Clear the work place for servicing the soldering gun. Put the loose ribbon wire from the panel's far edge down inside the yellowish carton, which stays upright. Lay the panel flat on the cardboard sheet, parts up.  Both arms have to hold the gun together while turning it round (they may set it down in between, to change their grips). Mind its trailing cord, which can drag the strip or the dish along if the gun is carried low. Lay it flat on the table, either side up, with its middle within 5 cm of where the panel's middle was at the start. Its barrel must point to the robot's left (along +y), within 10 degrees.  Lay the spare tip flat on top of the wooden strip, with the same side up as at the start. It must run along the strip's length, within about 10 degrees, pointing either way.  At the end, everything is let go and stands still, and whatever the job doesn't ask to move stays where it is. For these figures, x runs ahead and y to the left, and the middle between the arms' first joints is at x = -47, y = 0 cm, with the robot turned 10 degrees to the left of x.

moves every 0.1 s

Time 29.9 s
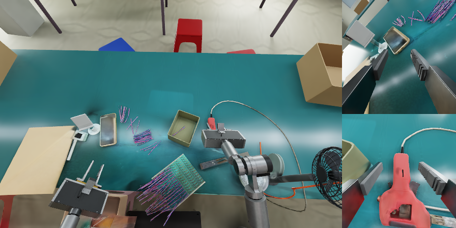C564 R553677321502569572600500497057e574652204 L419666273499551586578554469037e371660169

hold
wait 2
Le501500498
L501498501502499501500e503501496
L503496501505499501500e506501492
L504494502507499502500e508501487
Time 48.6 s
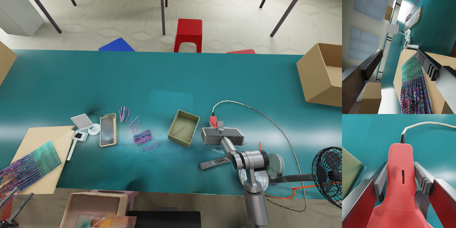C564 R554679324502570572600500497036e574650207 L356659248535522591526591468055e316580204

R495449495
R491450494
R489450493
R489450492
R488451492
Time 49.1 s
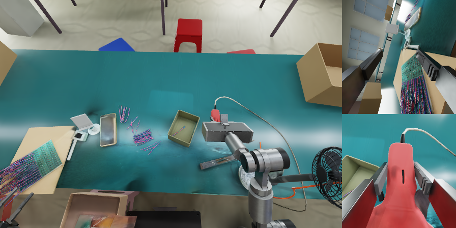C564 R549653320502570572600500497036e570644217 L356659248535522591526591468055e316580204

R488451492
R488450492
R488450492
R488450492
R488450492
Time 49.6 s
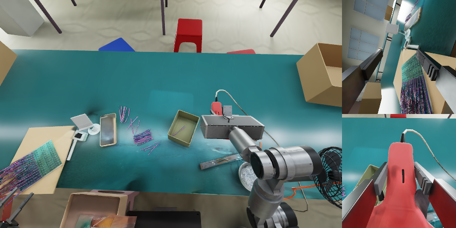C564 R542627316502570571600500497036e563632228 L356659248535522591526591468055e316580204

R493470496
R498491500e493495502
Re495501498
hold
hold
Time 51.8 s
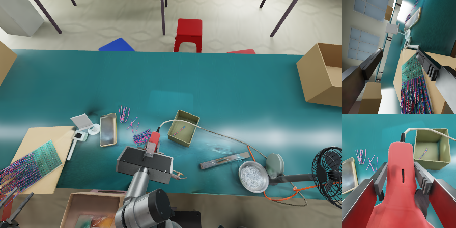C564 R481646291506572570596514477036e523630204 L356659248535522591526591468055e315581203

L501502498502499501500e496505491
L502503496504497501500e493513481
L505506493505496501500e491519472
L510507493507496501500e491526466
L515508494508495501500e493533462
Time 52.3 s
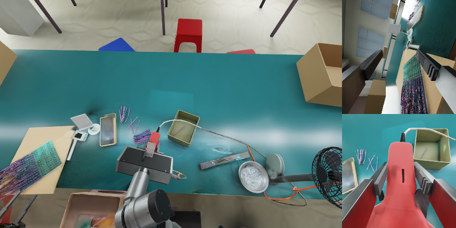C564 R481646291506572570596514477036e523630204 L359662245530514594525594478055e312590192

L521508496509494501500e497539460
L529506500510494501500e503545460
L535506501510494501500e510550461
L541502505510495500500e517553465
L545498509511495500500e523554471
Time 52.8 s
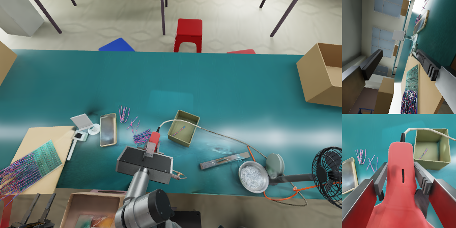C564 R481646291506572570596514477036e523630204 L377664245520497598524597498055e316614172

L547493512511495500500e529554477
L548489514510495499500e532550483
L546486515510496499500e534545489
L541484515509497500500e532538494
L535483513507497500500e528529497
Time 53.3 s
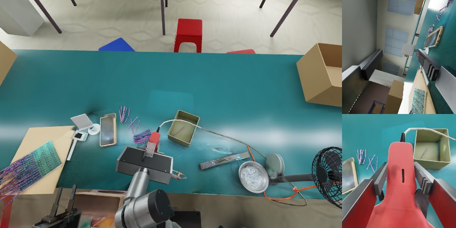C564 R481646291506572570596514477036e523630204 L399658252512480597523596517055e331636165

L526486509505498499500e522522499
L516491505503499499500e514512500
L506496503e506505501
L502499501
hold
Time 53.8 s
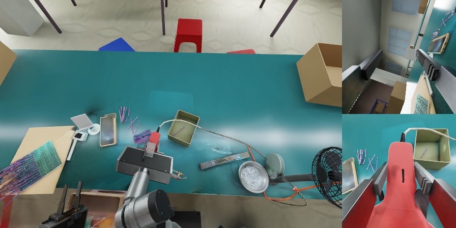C564 R481646291506572570596514477036e523630204 L405655254511477597523595520055e337642164

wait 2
L503501500e503502499
L509504498500499501500e510508496
L516508496499497503500e519514491
L524511494499496503500e529520487
L532512493498495504500e539523483
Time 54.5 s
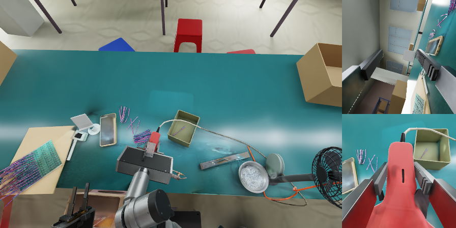C564 R481646291506572570596514477036e523630204 L413659252507478597518596520055e347648160

L540511493498494505500e548525481
L546509493497493505500e557524480
L551506494496493505500e564520481
L555501496496493505500e569516482
L557495499496493506500e573510484
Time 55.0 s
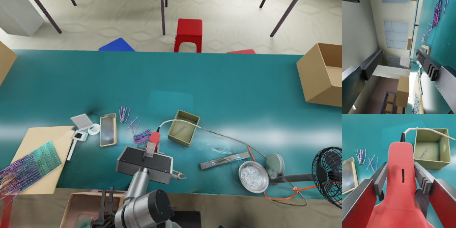C564 R481646291506572570596514477036e523630204 L439662249497484599504599516055e377658150

L558489503495493506500e574504488
L556484506495493505500e573498492
L552480509495494505500e570492495
L548476512495495505500e564487498
L541475513496496504500e557485501
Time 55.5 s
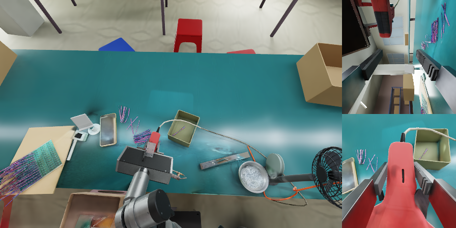C564 R481646291506572570596514477036e523630204 L466652252488492599491599507055e412655145

L534476513497496504500e548484503
L527479512497497503500e539485504
L519482510498498502500e528488504
L510489506e516493503
L504496502e506497502
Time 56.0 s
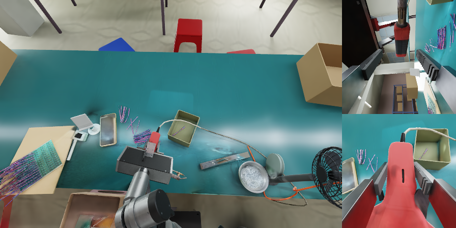C564 R481646291506572570596514477036e523630204 L476644257484495599487599503055e428650147

hold
hold
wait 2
L498501513e501502509
L493502537e500507527
L492500542e499508531
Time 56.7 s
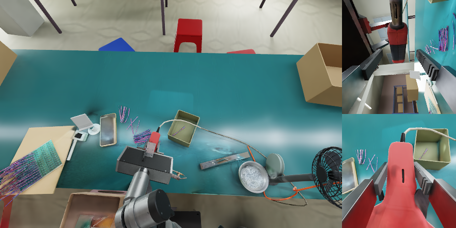C564 R481646291506572570596514477036e523630204 L475645266485495599486599503055e428651152

L496498522e500504517
L499499505
hold
hold
hold
L500500500499500500460
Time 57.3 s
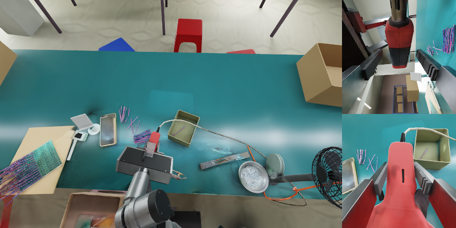C564 R481646291506572570596514477036e523630204 L475645269485495599486599503050e427652155

L500500500499500500460
L500500500500500500470
L500499500500500500483
L500500500500500500488
L500500500500500500488
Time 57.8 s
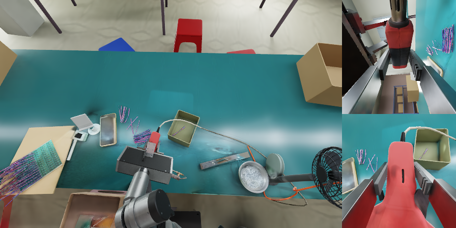C564 R481646291506572570596514477036e523630205 L475645269485495599486599502028e427652155

L500500500500500500488
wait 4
R497500501499500505490 L497497501499500504490
R494499503497500509490 L494495503497500509490
R491499503496501512490 L492493504496501513490
R490499504496502515490e509501511 L490492504496501514490
R492499503497501512490e511502513 L492495502497501511490
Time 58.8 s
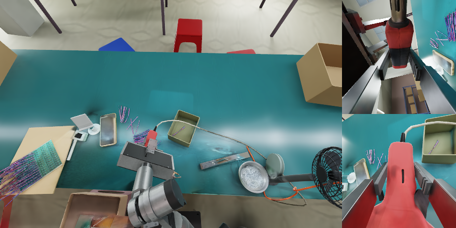C564 R477645293493575566592531475036e525630206 L471642271486498599467594497028e426651152

R493498503497502512490 L493494503497502512490e501496486
R491498503496502516490 L491492504496502515490e501495484
R494499502497501511490 L495495502497502511490
R494498501498502511490e509505505 L495495502498502511490
R492497502497504516490e512508504 L493492503497503516490
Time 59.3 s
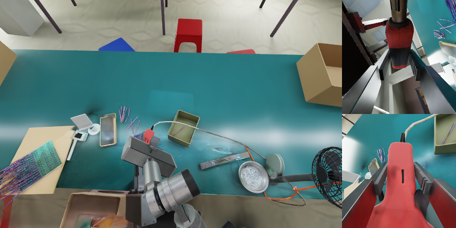C564 R473644294477574563581551469036e528632207 L467638273490500600446584495028e426650146

R492498503497504519490 L493491504497504519490
R492498502497504519490 L494492503497505519490
R494498501497504519490 L496493502497505518490
R495498500498504519490e511515490 L497493502498504518490
R496498500499504519490e513517488 L499494501499504518490
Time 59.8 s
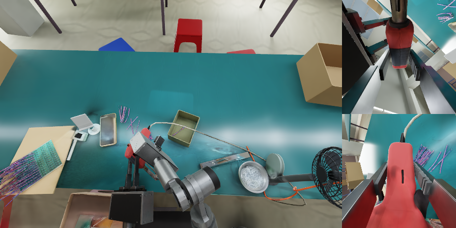C564 R470643295457565563555574461036e532639202 L465634274498502600419559498028e426648140

R498498500499504519490 L500494501499504518490
R499498498499504519490 L502494500499504519490
R500498498499504519490 L504494499499504519490
R502498498499504519490 L506495498499504519490
R504498497500504519490 L507496497500504519490
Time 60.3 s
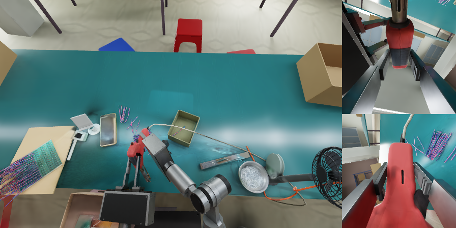C564 R470641294442547566523588458036e536647191 L467631274505503600404528504028e429644136

R506499495501504519490 L510497496501504519490
R507498495501504519490 L512497495501503519490
R509499495501503517490 L512498494501503517490
R510499495501503516490 L512498494502503516490e498500498
R508499496501503512490 L510499496501503512490e497503501
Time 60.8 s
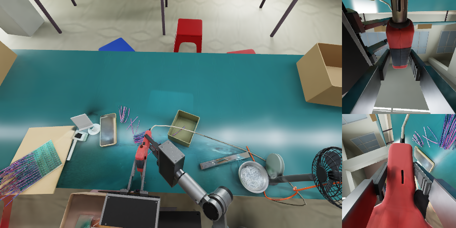C564 R474640292435526571493591460036e543653176 L473629271510503599401497510028e431641133

R508499495501502511490 L510499496501502511490
R510499495502503512490e519509483 L512500495502503512490
R511500495502503513490 L512500494502503512490
R511500495502503512490 L513500494502503512490
R512501495502503511490 L513501494503503511490
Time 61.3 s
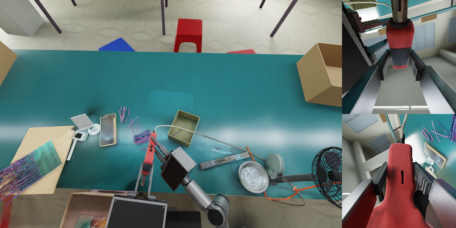C564 R479639289435508575471589465036e552658168 L479629268515501599404475515028e430641133

R513500495502503511490 L513501494503503511490
R509501496501503508490 L509500496502502508490
R509501496501503508490 L509501495502502508490
R511499495502503509490 L511501494502503509490
R513501495502503510490 L512502494502504510490
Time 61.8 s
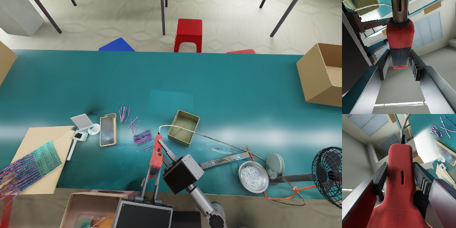C564 R485638287439494579454584472036e566660166 L485629265520500598411458518028e429642132

R511501496502503509490 L510501495502503508490
R511502496502503508490 L511501495503503507490
R513501495502503508490e558491546 L512502494503503508490
R514500495503503509490 L513502493503504509490
R512498496503503508490 L511502494503503508490
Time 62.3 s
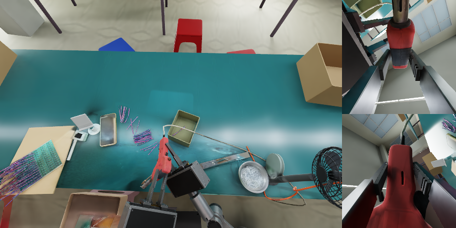C564 R491638284446481582440577478036e593659183 L491630262526498596420444521028e428642132

R512499496504503507490 L511502495503503508490
R513500495504504508490e502501495 L512502494503504508490
R514499495504504508490e497503489 L513503494503504508490
R512500494504504507490 L512502494503504508490
R512500494503504507490 L511502494504504508490
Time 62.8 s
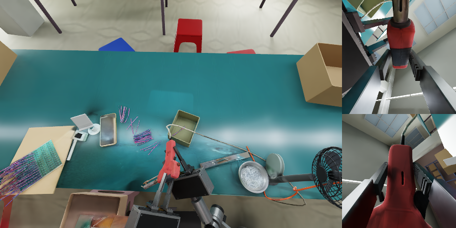C564 R497638281455468583428568488036e594659181 L497631259533496594431431522028e426643132

R513499494504504508490 L512503494504504508490
R514500494504503508490 L512502494504503508490
R513500495504503508490e490504485 L512502494504503508490
R507499497502502505490e488505482 L508501496502502505490
R507500495502503504490 L507502496502502504490
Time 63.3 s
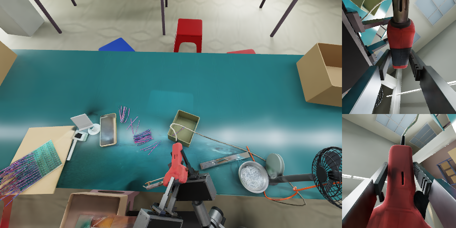C564 R503638279465458583419559496036e590660177 L503633256539495592441422521028e424645133

R512500495504503506490 L510503495504503506490
R513500494505503507490 L512502494505504507490
R513500494504504507490e488503489 L512502494504504507490
R509500496503503505490e488503487 L508502496503503505490
R508500495503502504490 L508502496503502505490
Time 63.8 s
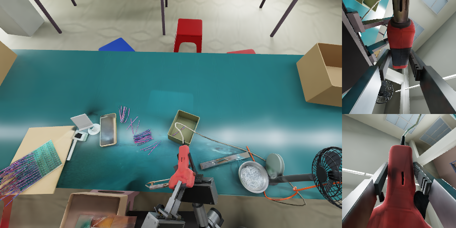C564 R510638276475448582413549504036e586661174 L508634253545494589451415518028e423646134

R512500495504503506490 L510503495504502506490
R513500494504503507490 L511503494505503507490
R513499494505503507490 L512502494505503507490
R510500495504503505490e488501493 L509502495503503505490
R510499495504502505490e488501492 L509502496503503505490
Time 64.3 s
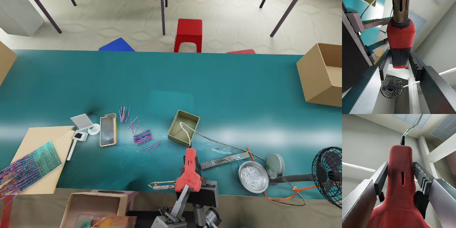C564 R516637273485440578409539512036e581662173 L514636250550492586462409514028e422648136

R510499494504502505490 L510503495504503505490
R511499495504503505490 L509503495504502505490
R510500496504502505490 L509502496504502505490
R509500496503502504490 L508502497504502504490
R508499496503502503490 L507502497503501504490
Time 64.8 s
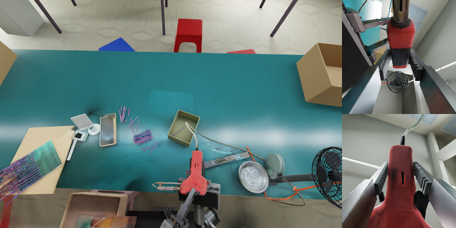C564 R521638271493434575406530518036e577662173 L518637248554491583470405509028e420650139

R505500497502501502490 L504501497502501503490
R505500497502501502490 L504501497502501503490e497504505
R506500497502501503490 L505501498503501503490
R505500497502501503490 L505501499503501502490
R504499498502501502490 L504501498502501502490
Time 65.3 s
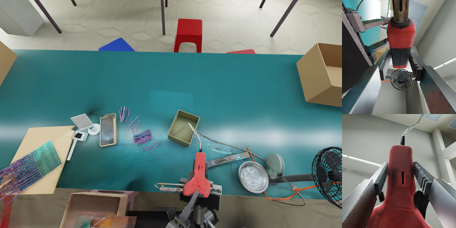C564 R524638270498431572406525521036e575662174 L521638246556490582474403506028e419651141

R504499498502501502490 L504501498502501502490
R504500498 L503501498502500502490
R504500498502501501490 L503501499501500502490
R504500498 L503501499501501502490
R503500498501501501490 L503501499
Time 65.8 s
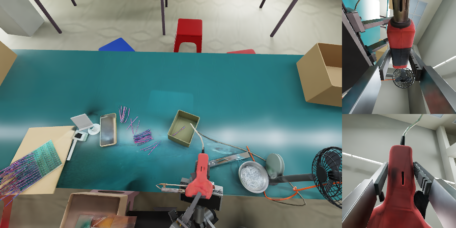C564 R526638268501429570405522523036e574662174 L522638245558490581477403503028e419651142

R503500499501501501490e495500498 L503501498501500501490
R502500499501500501490 L502500499502500501490
R502499498501500501490 L502500499
R502499498 L502500499501501501490
R502500499501501501490 L501501499
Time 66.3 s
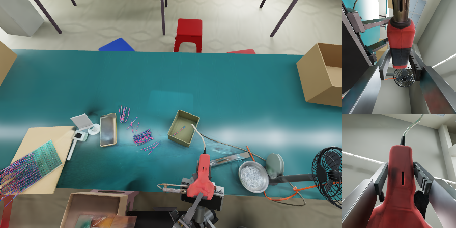C564 R528638268503428569405520524036e573662174 L524639245558489580479402502028e419652143

R502500499 L502501499501500502490
R501500499501500501490 L502501499
R502500499 L502500499
R502500499501501501490 L502500499501501501490
R502500499 L502501499
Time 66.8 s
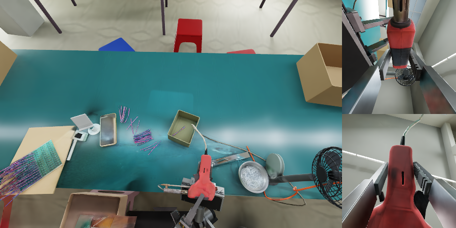C564 R529638267504427568405517525036e572661175 L524639244559489580481402500028e419652143

R502500498501501501490 L502501499501500501490
R502500499
hold
hold
hold
hold
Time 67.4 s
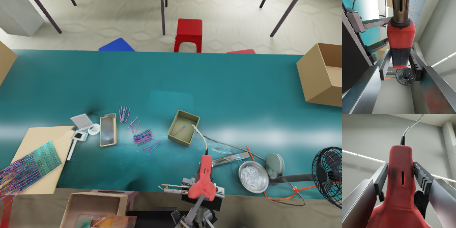C564 R529638267505426568405516525036e571661175 L525639244559489580482402500028e419652143

R500500499501500500522
R500501498501500500522
R499501499500499500515
hold
hold
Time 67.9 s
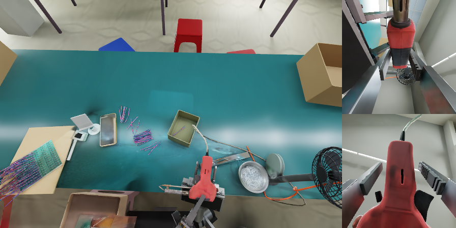C564 R529637266505425566405516526057e572661174 L525640243560489579482402500028e419652143

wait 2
R505510491e501501493
R517533466498500499500e506502475
R527555436495499498500e511501455
R531560417494496498500e514498445
R527548417495495498500e513495449
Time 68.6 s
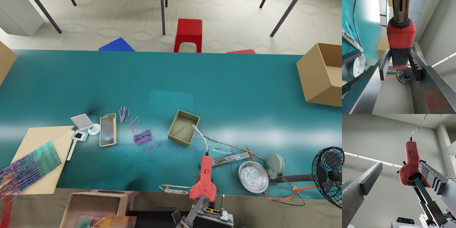C564 R539659238501430571404519520057e575661158 L525640243560489580482402500028e419652143

R517529442496496498500e509495466
R506511476e504497485
R502502495
R501500500
hold
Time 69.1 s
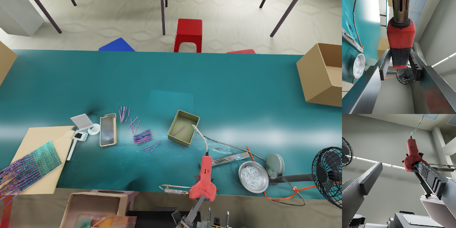C564 R542664228498431573404521517057e577660150 L525640243560489580482402500028e418653144

hold
L498513496500501502490e492504503
L492547487500503505490e473513509
L479582482499505509490e453519517
L462599486500505512490e442519523
L452588495501503511490e446514525
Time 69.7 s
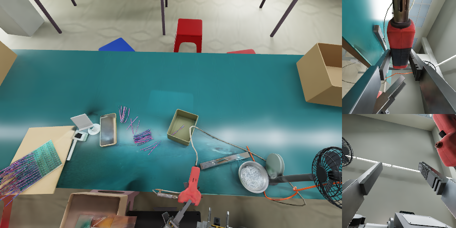C564 R542664228498431573404521517057e577660150 L514674237565498576495400502028e402659150

L462557501501501508490e463508518
L483522502500500504490e485503508
L497504501
hold
hold
